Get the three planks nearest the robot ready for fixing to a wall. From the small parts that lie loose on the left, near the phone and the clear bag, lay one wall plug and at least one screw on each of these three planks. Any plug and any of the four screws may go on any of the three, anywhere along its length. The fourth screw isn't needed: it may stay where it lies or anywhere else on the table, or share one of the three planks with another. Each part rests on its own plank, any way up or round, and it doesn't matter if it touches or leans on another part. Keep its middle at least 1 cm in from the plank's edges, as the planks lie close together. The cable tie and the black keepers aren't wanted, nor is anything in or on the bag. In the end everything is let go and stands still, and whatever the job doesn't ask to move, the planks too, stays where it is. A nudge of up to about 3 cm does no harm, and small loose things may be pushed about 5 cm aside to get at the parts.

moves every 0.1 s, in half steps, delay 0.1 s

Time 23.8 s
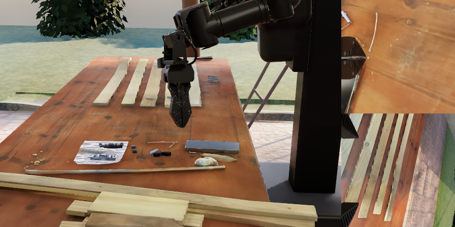C516 R542566888423560478471498596108e639578863 L510617609506598480597499525003e583527638

L517490643506524501498
L518490645506526501498
L520492645508526499498
L519494643508528499498
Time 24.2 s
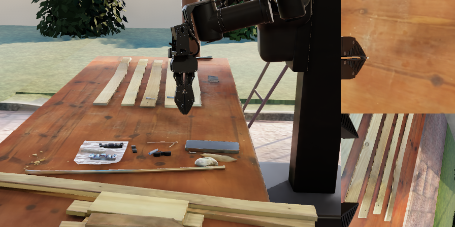C516 R542566888423560478471498596108e639578863 L514614641502599484600499507003e591527637

L519496639506528499498
L523498640506528499498
L526502644506528499498
L527504642506528497498
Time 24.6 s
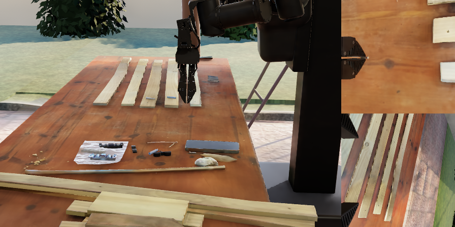C516 R542566888423560478471498596108e639578863 L517613665499599487600500491003e588527638

L525508642506526497498
L525510640506524499498
L527516640506522499498
L529518638504520498498
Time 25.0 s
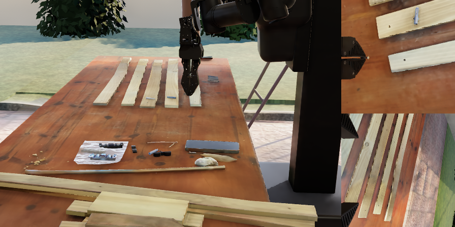C516 R542566888423560478471498596108e639578863 L521615697497600492596501473003e573529642

L527526626504514498498
L526534614502508498498
L521538576
L518538548
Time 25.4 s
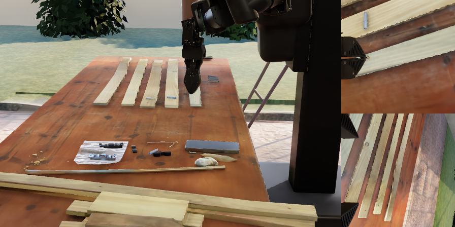C516 R542566888423560478471498596108e639578863 L524619718496600493594501467003e556533650

L510530519
L509522507
L504512500500500498514
L506508499500500498511
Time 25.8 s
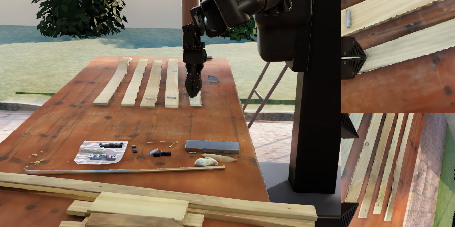C516 R542566888423560478471498596108e639578863 L525624722497600493594501467003e551536655

L504504500500500500509
L504504500
L506502499
L506502499
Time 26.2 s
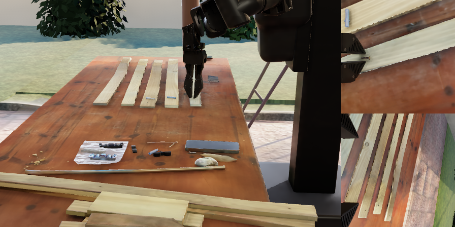C516 R542566888423560478471498596108e639578863 L525624722497600493594501467013e551536655

L504502500
hold
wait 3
L499486494
L499474488
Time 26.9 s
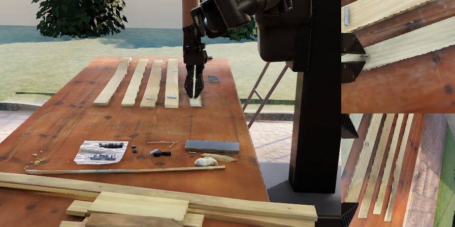C516 R542566888423560478471498596108e639578863 L526624721498600493594500467013e553535653

L488460453500484502500
L484454419502468502500
L475460398503446506500
L473470393503432508500
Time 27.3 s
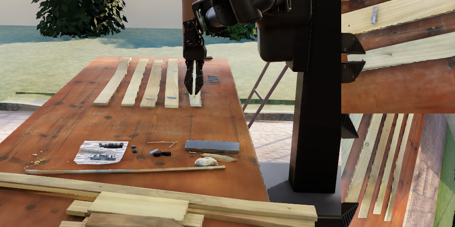C516 R542566888423560478471498596108e639578863 L524618709499600493599500483013e561531647

L475480396501428508500
L476486400501426508500
L477488410501428508500
L473488413501428510500
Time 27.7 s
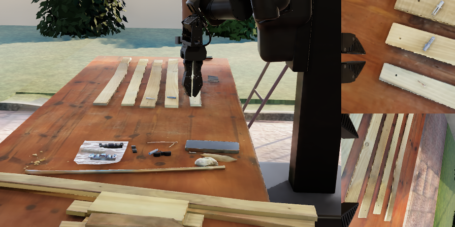C516 R542566888423560478471498596108e639578863 L522615689498600494594504535013e573528641

L474488417501428510500
L473490413501426508500
L475492408503420508500
L474494404503416508500
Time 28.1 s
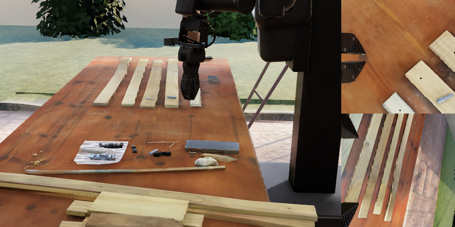C516 R542566888423560478471498596108e639578863 L519614674497600494568507573013e578525639

L474496402501416508500
L480500406501418508500
L487504411503422506500
L489506411502424504500
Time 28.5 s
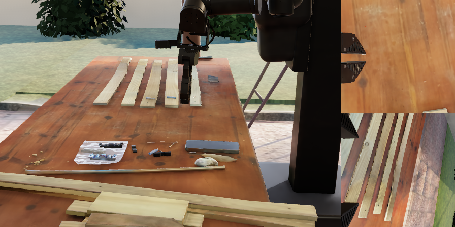C516 R542566888423560478471498596108e639578863 L514613657495600493515508599013e585524638

L487506411500426504500
L489508409501426506500
L489508407503426506500
L490510402502426504500
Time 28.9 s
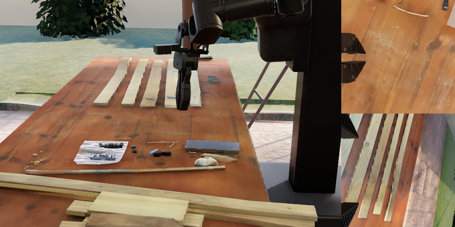C516 R542566888423560478471498596108e639578863 L511614637495600492456504590013e590523637

L485510395501426506500
L484512387501426506500
L486514387500436504500
L484516389500446504500
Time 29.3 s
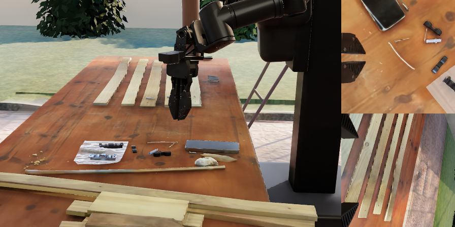C516 R542566888423560478471498596108e639578863 L507616615495599491417501556013e590524637

L488512421500470502500
L493510446500490500500
L493504479
L497500490
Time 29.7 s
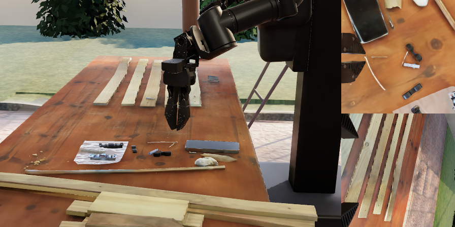C516 R542566888423560478471498596108e639578863 L506618604496599491411500545013e585526638

hold
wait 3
L493504491
L487510479
L481526464
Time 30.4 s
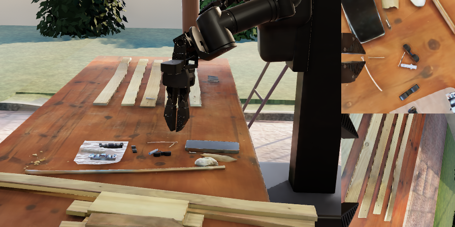C516 R542566888423560478471498596108e639578863 L505619603496599491411500545013e582527639

L478538452500496500500
L490536465
L502528480
L505520491
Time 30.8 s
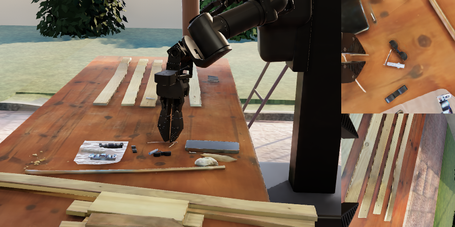C516 R542566888423560478471498596108e639578863 L501625596495599491410499544013e570531642

L502514498
L504508500
L504506500
L502504500500500500487
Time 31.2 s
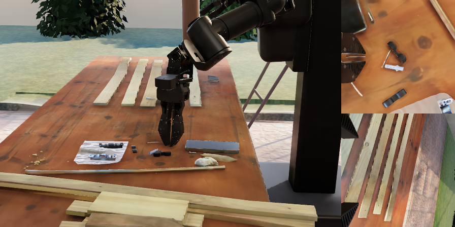C516 R542566888423560478471498596108e639578863 L501628596495599491410500544013e569533643

L502504498500500500487
L502502498498500500493
hold
L502492502
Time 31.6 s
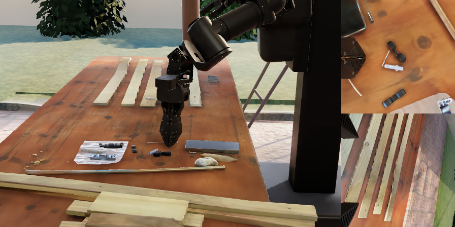C516 R542566888423560478471498596108e639578863 L501628596495599491410499544002e570532643

L502484502
L499464508
L498450514
L494458515
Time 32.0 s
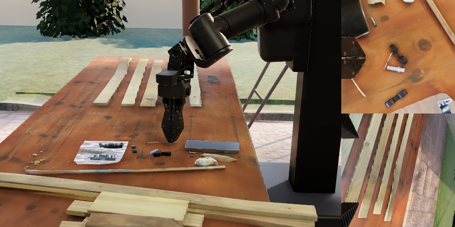C516 R542566888423560478471498596108e639578863 L503623597497599490410501544002e572531642

L492472515
L495486511
L497492504
L498496500
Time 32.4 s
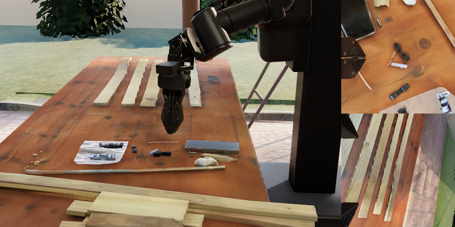C516 R542566888423560478471498596108e639578863 L502619599496599490410501544002e576529640

L496496500
L498496500
L498496500
hold
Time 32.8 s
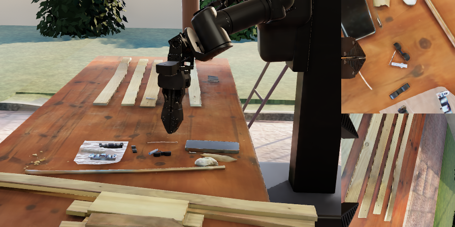C516 R542566888423560478471498596108e639578863 L502619599496599490410500544001e577528640

hold
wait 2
L497498512
L495496525
L487492560502502500500
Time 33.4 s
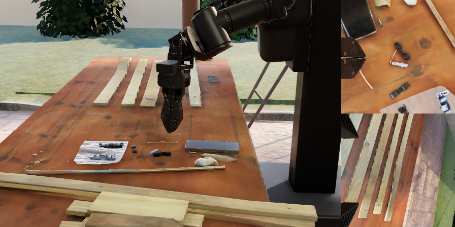C516 R542566888423560478471498596108e639578863 L502618600495599490410500544001e578528640

L482490587502504500500
L478490618500508500500
L478492632500508500500
L475494644502510500500
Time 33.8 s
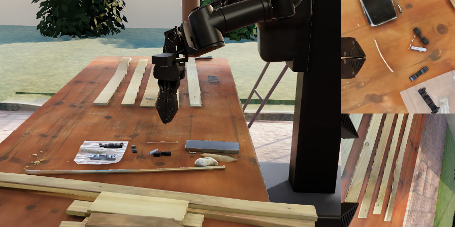C516 R542566888423560478471498596108e639578863 L498616618495599490410500545001e583526638

L475494642502510500500
L475496640502510500500
L475498642500510500500
L477500640500510498500
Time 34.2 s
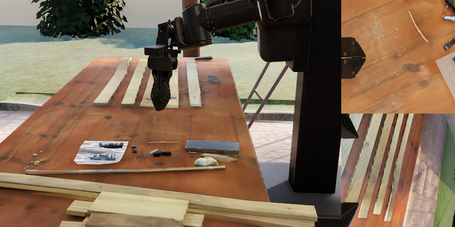C516 R542566888423560478471498596108e639578863 L492614645495599491413500549001e581527639

L477502640502510498500
L475506638502510500500
L477508638500510500500
L479514638500508500500
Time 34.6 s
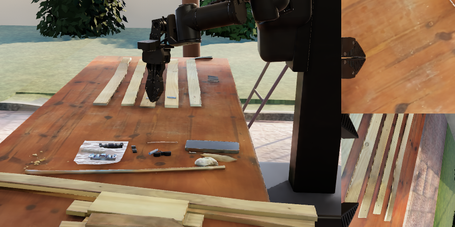C516 R542566888423560478471498596108e639578863 L486615677495599491416500554001e568530644

L478518636500506500500
L482530619
L485538607
L492542567
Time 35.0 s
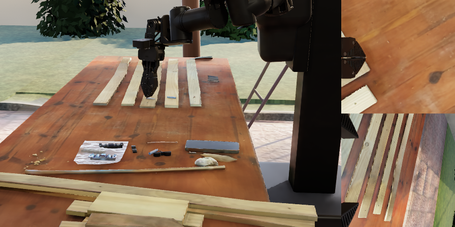C516 R542566888423560478471498596108e639578863 L482618699494599492417499556001e555534651

L497542541
L499534512
L503524506
L500512498500502500514
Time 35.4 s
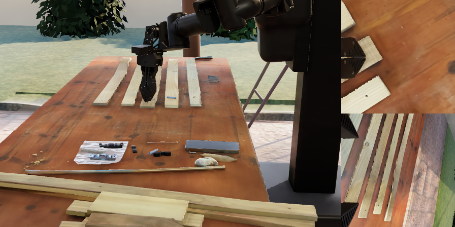C516 R542566888423560478471498596108e639578863 L481624707494599492417500556001e549538657

L502508500500502500513
L502504500500500500510
L502504498
L502504500
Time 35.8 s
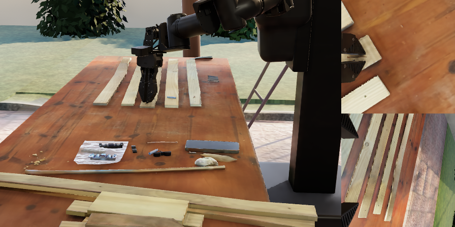C516 R542566888423560478471498596108e639578863 L481625707494599492418499557012e549538657

L502504500
L502504500
hold
hold
hold
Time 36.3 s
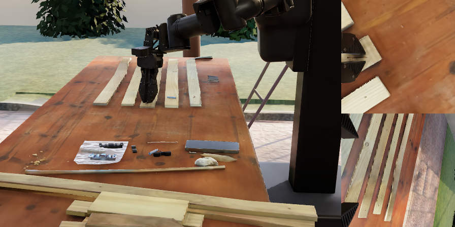C516 R542566888423560478471498596108e639578863 L481625707494599492418500557012e549538656

hold
L501486494
L501474488
L504458451496500500506
L506452419494502503506
L508460382491500505500
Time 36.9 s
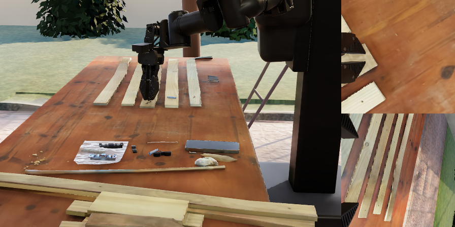C516 R542566888423560478471498596108e639578863 L483621700494599490418501557015e553535653

L514472367487500508500
L519484357483502506500
L519490359483502506500
L515496359481500508500
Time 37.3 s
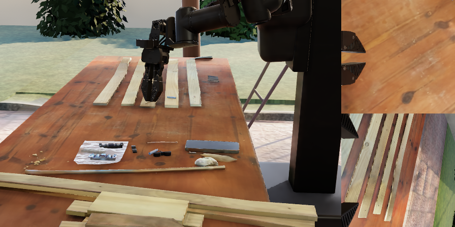C516 R542566888423560478471498596108e639578863 L485616672489597480419503558018e568531644

L517500355479500509500
L521504358479500507500
L520506354479500507500
L521508356481500506500
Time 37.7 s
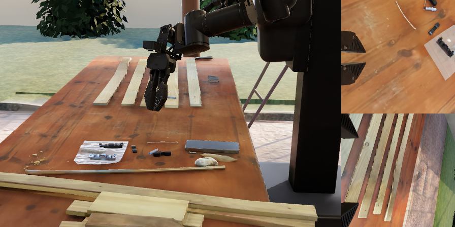C516 R542566888423560478471498596108e639578863 L488616643483592465419507559018e580528639

L522512354481500506500
L522514354483500506500
L525518356484500504500
L522518368486498504500
